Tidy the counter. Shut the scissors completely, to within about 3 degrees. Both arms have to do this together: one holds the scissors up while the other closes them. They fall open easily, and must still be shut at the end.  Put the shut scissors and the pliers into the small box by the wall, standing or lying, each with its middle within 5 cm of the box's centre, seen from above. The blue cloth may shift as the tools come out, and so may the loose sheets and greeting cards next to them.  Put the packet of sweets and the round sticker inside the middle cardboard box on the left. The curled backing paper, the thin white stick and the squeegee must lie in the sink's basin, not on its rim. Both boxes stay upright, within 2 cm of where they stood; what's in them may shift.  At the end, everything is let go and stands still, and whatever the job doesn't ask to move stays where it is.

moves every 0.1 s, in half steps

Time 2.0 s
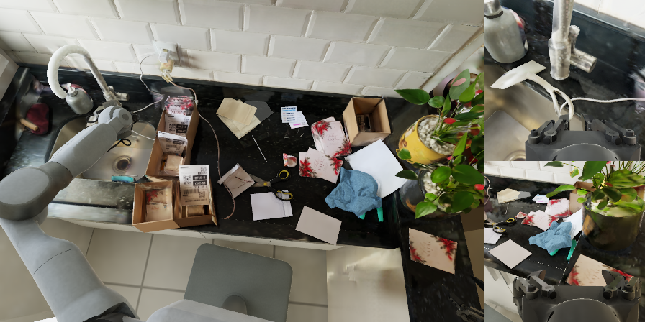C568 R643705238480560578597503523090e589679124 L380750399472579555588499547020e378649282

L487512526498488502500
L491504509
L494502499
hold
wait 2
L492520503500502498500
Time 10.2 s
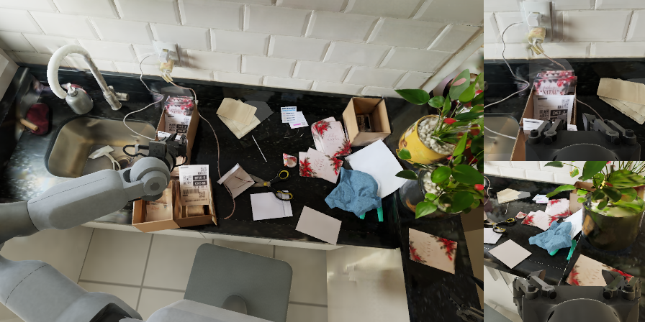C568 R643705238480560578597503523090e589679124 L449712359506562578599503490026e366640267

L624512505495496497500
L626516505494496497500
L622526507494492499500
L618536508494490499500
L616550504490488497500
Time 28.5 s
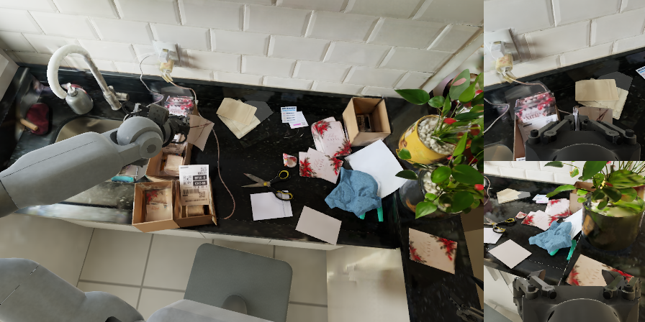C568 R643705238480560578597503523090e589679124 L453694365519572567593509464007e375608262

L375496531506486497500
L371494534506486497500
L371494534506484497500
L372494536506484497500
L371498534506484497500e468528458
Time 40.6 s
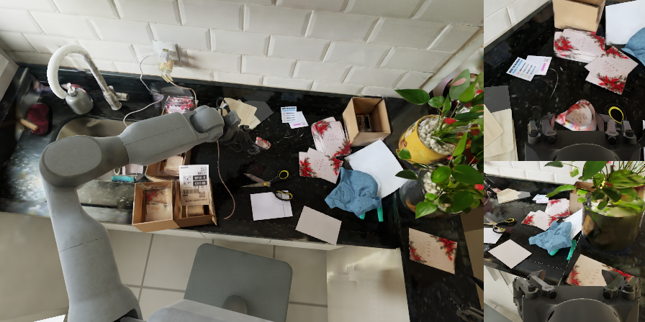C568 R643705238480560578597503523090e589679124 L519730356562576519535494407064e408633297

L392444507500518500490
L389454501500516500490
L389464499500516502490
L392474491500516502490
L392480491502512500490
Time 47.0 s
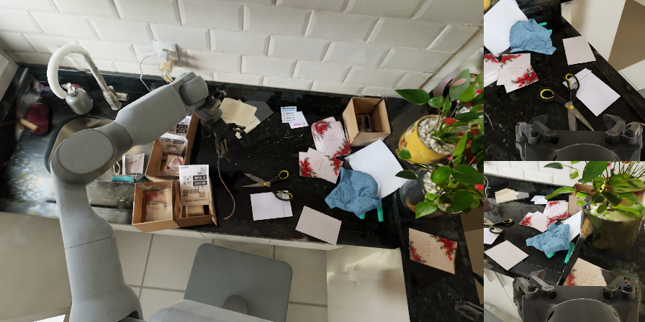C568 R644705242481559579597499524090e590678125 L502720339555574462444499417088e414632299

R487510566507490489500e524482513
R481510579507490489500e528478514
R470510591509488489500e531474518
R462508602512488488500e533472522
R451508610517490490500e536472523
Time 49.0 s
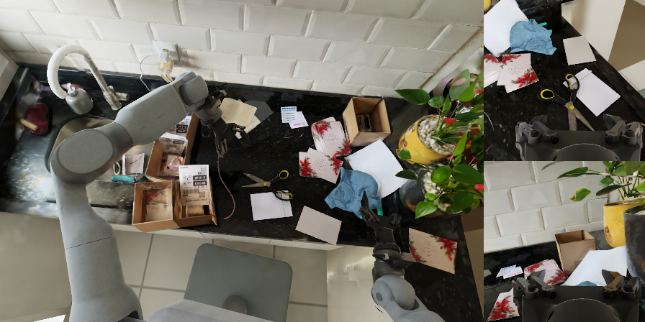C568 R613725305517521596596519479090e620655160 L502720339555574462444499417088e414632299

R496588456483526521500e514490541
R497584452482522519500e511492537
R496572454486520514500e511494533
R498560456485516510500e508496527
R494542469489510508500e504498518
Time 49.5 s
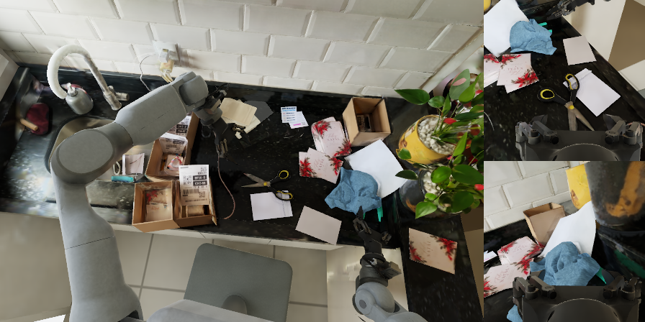C568 R614742294531535588587527458090e623653168 L502720339555574462444499417088e414632299

R497526480494506503500e504500512
R497514490e501502508
hold
R499496504
hold
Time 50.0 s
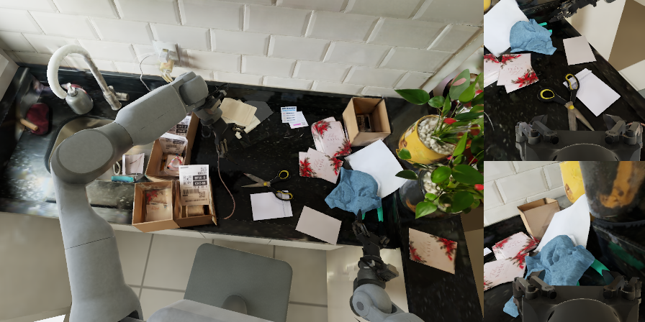C568 R614744292533537587586527456090e623653170 L502720339555574462444499417088e414632299

hold
R512506516
R527512533500500502500
R535512546
R533508550
R523502551
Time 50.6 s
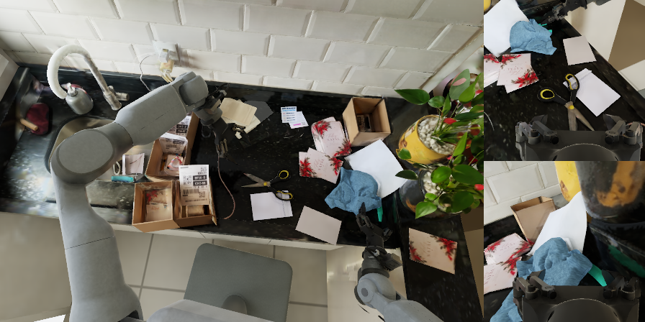C568 R620748299532538587585528456090e625653177 L502720339555574462444499417088e414632299

R517500548
R509498549
R507500548
R481500537
R457502524e501512534
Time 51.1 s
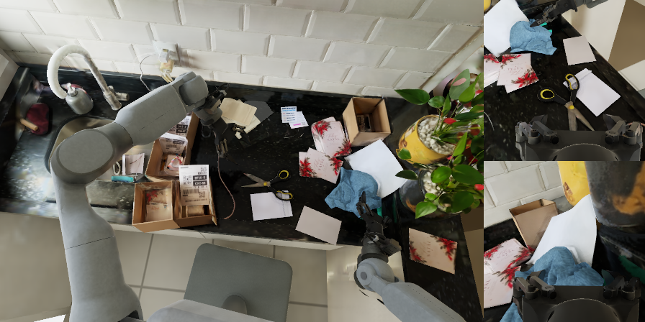C568 R621747310533537587585528456090e626652190 L502720339555574462444499417088e414632299

R438504517e500518532
R435506511
R435506511
R433502515
R439502514e496522529
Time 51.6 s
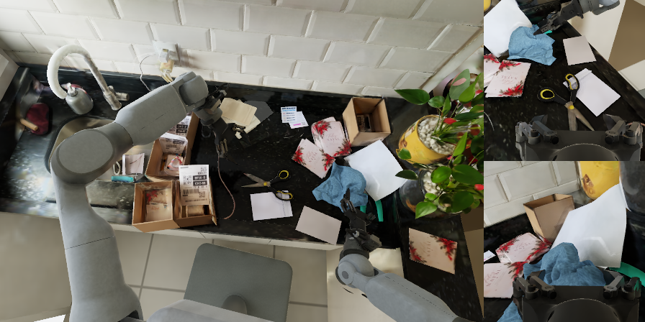C568 R607747313533537587585528456090e625655198 L502720339555574462444499417088e414632299

R445502514e497528519
R486498486497494492500
R517490465494488483500
R541494448495490480460
R539496444498492482460
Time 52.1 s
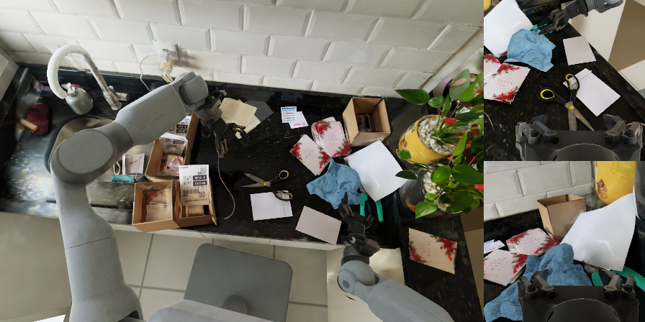C568 R606746308529536589592516463071e625656191 L502720339555574462444499417088e414632299

R528506440496494484460
R522508440496496486470
R518512441496494488482
R518518437496494488492
R520516441496496488500
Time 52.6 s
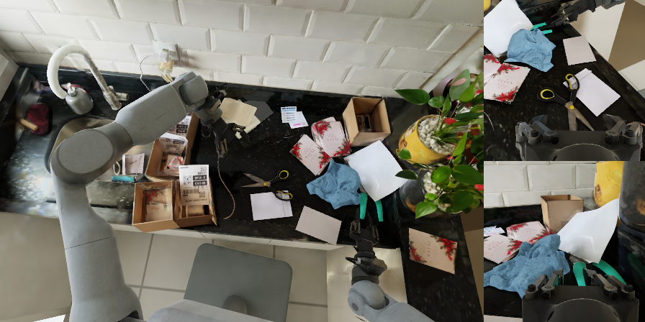C568 R609747295527534590595504470032e625654178 L502720339555574462444499417088e414632299

R517516445494496489500
R511510466497498494500
R508506483
R501502496
R501504496
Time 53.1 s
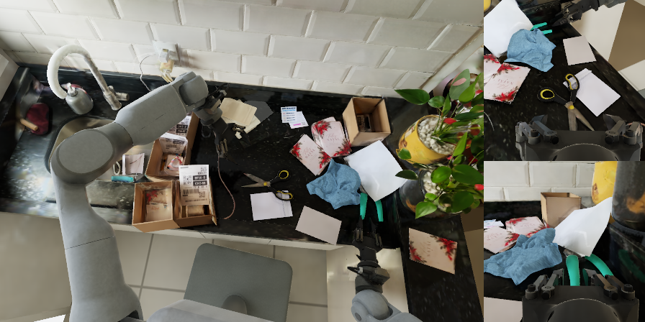C568 R611748290527534590596501471032e624653173 L502720339555574462444499417088e414632299

R501504496
hold
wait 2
R508512511
R511524523
R510530529
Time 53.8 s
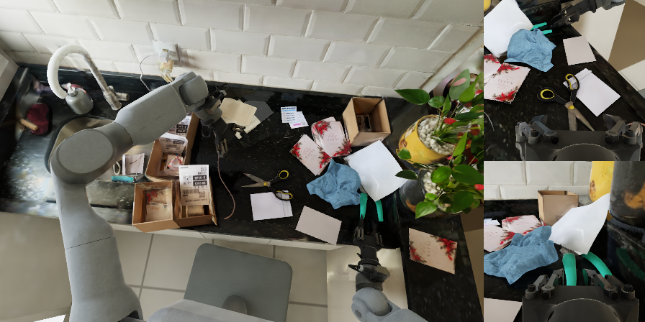C568 R613751292528534590595501470032e625654178 L502720339555574462444499417088e414632299

R506532531498498498500
R504532528
R502530526
R498522516
R497512510e499510504
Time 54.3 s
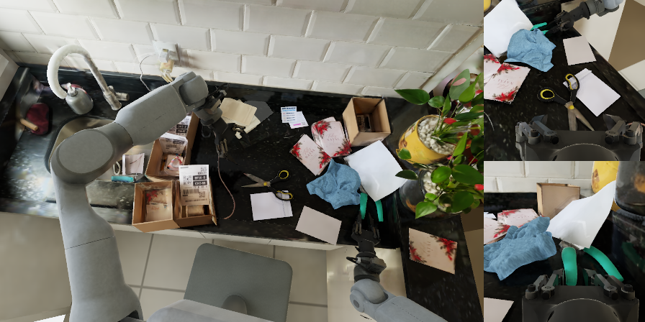C568 R615757297527534590596499471032e625657188 L502720339555574462444499417088e414632299

R497504506500498502467e499508494
R500502502500500502467
R504500497500500500478
R502500500500500500481
R502500500500502500481
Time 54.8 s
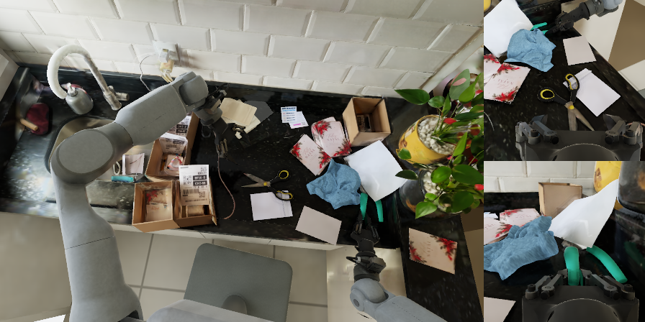C568 R614758298527534590596500472020e625657186 L502720339555574462444499417088e414632299

R502500500500502500481
R494488487492500499490
R488478473483500496490
R488472455485504496490
R491468447492510497490
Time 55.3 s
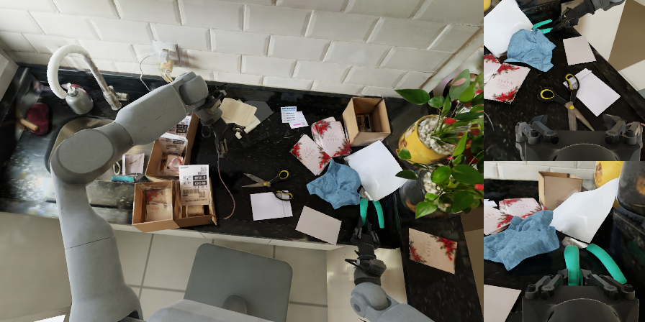C568 R612756291529543585595494470020e624654177 L502720339555574462444499417088e414632299

R488466443494510497490
R484466442493510495490
R491444463497508492490
R492428485499502494490
R500422502505502493490
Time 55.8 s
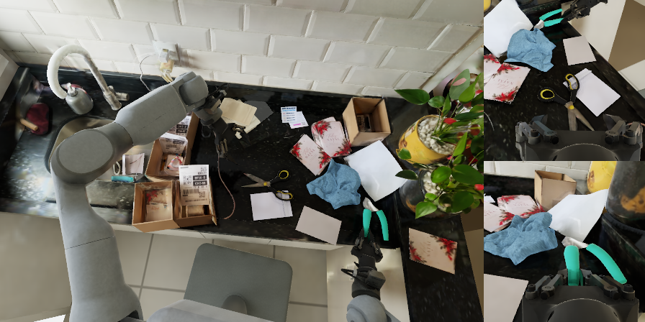C568 R609745281535546581593487466020e621651163 L502720339555574462444499417088e414632299

R505430503505504493490
R503460504
R501478506
R503490506
R501492506
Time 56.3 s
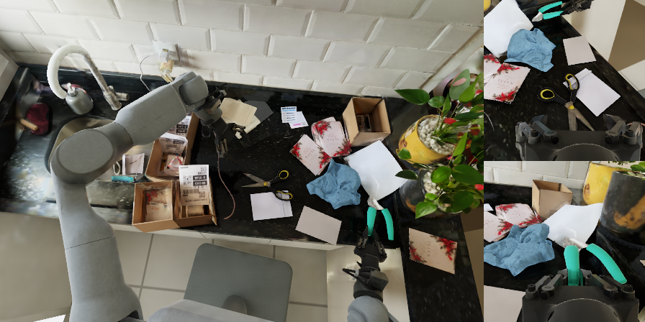C568 R609740280537545581593486465020e619650158 L502720339555574462444499417088e414632299

R501492506
R501492506
R501492504
R500496502
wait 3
R504470518500492488490
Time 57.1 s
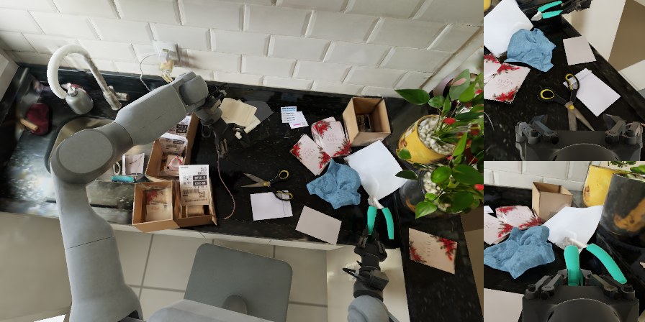C568 R609738282537544582593484466020e619651158 L502720339555574462444499417088e414632299

R509440535499484476490
R517420566498478468490
R522416588497476462490
R523424608497478462490
R514440619495478464490
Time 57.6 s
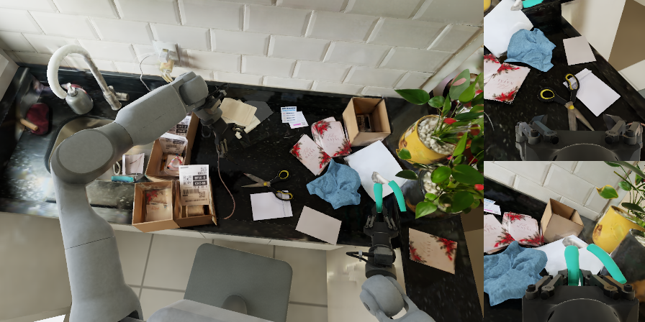C568 R614723300533538586588455486020e620652160 L502720339555574462444499417088e414632299

R511450626493478467490
R512454630492480469490
R516458629489484479490
R518462629484486488490
R528464629479492497490
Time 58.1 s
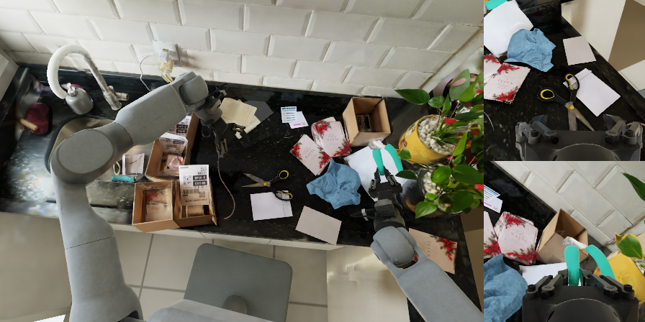C568 R619716329528545585579440506020e625652183 L502720339555574462444499417088e414632299

R532464631478498505490
R533462633477502511490
R532466631474502514490
R529478625470504514490e463432657
R525490620470506514490e442422667
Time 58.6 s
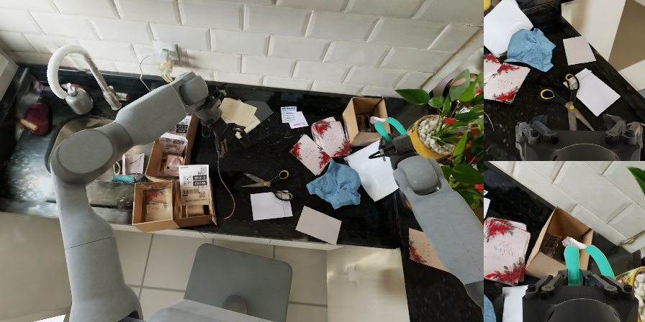C568 R627713355522567571586452518020e623645212 L502720339555574462444499417088e414632299

R518512600467508509490
R512532583467510507490
R501552563467508507490
R501556552470508504490
R502548540480506499490
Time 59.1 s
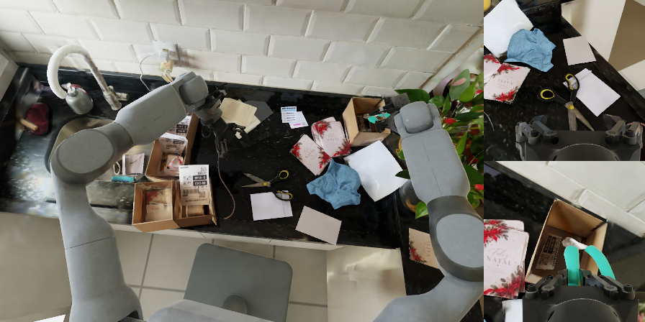C568 R629724373519587546592469522020e599634250 L502720339555574462444499417088e414632299

R498548527485502496490e426528575
R496546515492502499490
R499544510
R497544505
R496542503
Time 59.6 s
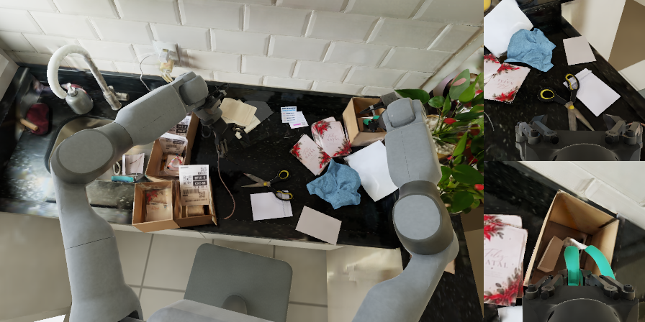C568 R629733377520589542592469523020e589641260 L502720339555574462444499417088e414632299

R496526503500500500514e486508512
R496512503500500500509e487498508
R502502498498500498507
hold
hold
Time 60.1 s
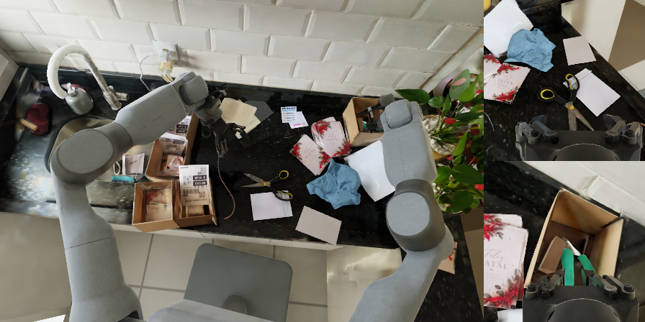C568 R629735377520589542592469523028e588642261 L502720339555574462444499417088e414632299

R498504498
hold
hold
R500504498
R500504498
hold
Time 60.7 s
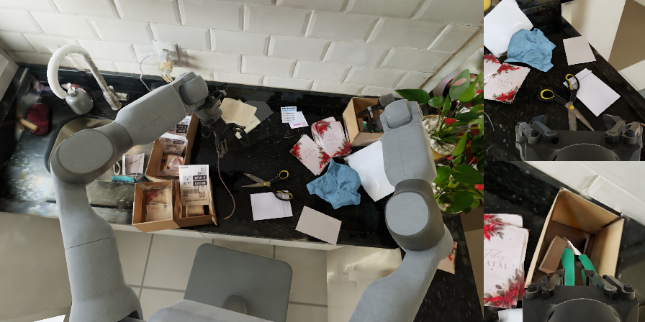C568 R629735377520589542592469523028e588641261 L502720339555574462444499417088e414632299

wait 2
R497474494
R494448487
R496424484506500501500
R497420478510502503500
R483426450528506510500e576398391
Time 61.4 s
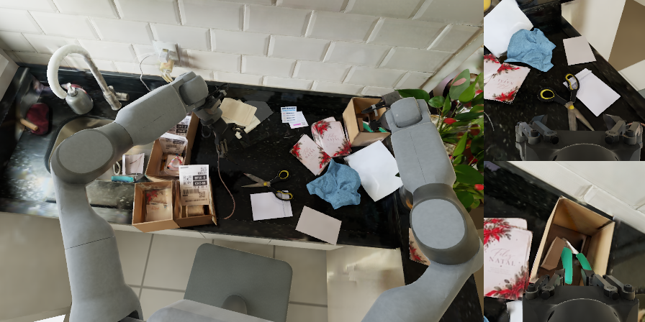C568 R627726373520588543592469522028e593631255 L502720339555574462444499417088e414632299

R469428425547510518500e605406338
R449456394544500524492
R424476387539490531492
R408502402526478531494
R403518414518470526500
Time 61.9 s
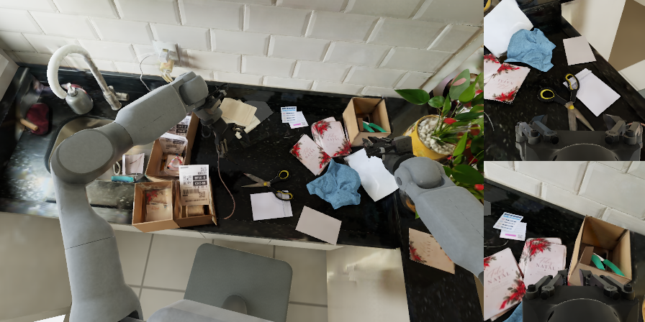C568 R610717354500571571596481519020e615622218 L502720339555574462444499417088e414632299

R403524425515466522500
R401526425513466524500
R403530427513466522500
R405532428513466520500
R405544426506462517500
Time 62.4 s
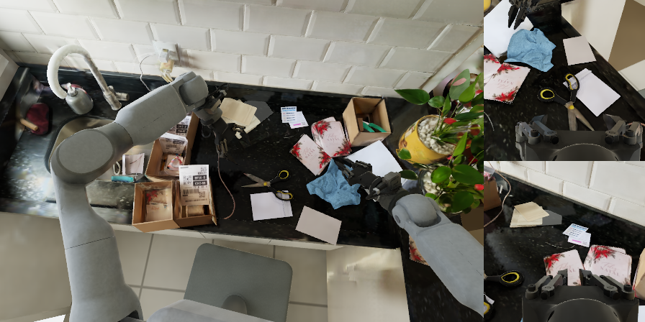C568 R581723335460556572586495551020e622632203 L502720339555574462444499417088e414632299

R405552428504460514500
R408558434503460510500
R410566434501458506500
R410574436498454500500
R411576440496452499500
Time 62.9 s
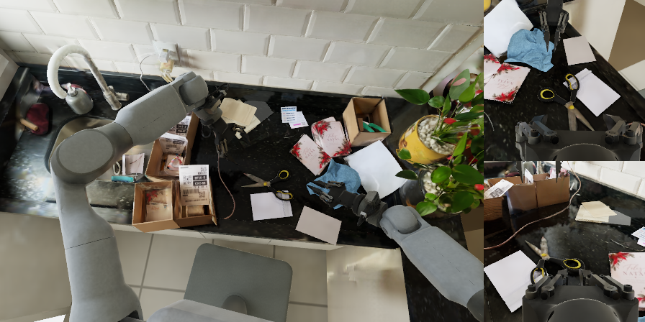C568 R558738318432552552560499580020e621636211 L502720339555574462444499417088e414632299

R418572449495456497500
R427566456497460496500
R443548466497470496500
R458536474498478498500
R476516489500488500500
